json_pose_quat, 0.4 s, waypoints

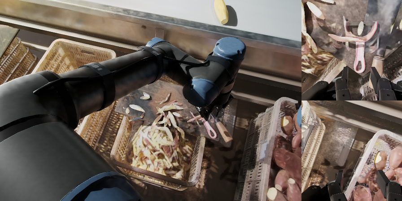R 570 -394 486, 32 12 -94, 34 -94 0, 53. L 497 -119 383, -13 -12 -99, 66 -75 0, 36. Camera 152 -1 1053, 44 15 -88, 30 -95 -1
{"right": {"position": [0.570, -0.394, 0.486], "rotation": [0.029, -0.969, -0.172, -0.172], "gripper": 0.053}, "left": {"position": [0.497, -0.119, 0.383], "rotation": [0.032, 0.932, 0.353, -0.080], "gripper": 0.036}}

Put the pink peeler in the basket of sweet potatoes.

{"left": {"position": [0.493, -0.136, 0.360], "rotation": [0.033, 0.928, 0.361, -0.085], "gripper": 0.037}}
